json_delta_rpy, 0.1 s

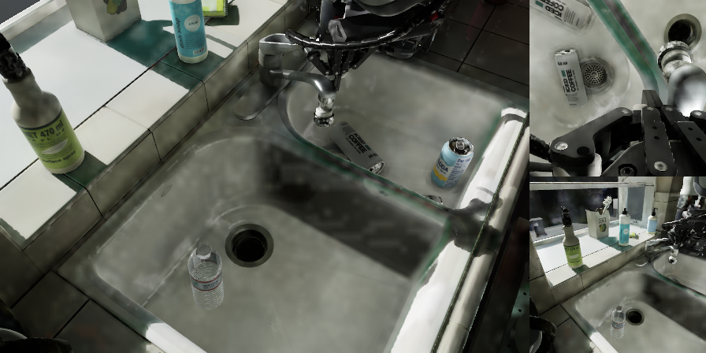R 520 -72 166, 0 0 -100, 63 78 0, 0. Camera 305 477 668, 33 -50 -80, -84 -55 0

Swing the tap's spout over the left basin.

{"arm": {"position": {"x": 11.2, "y": 11.2, "z": 0.3}, "rotation": {"roll": 0.0, "pitch": -0.1, "yaw": -2.9}}}
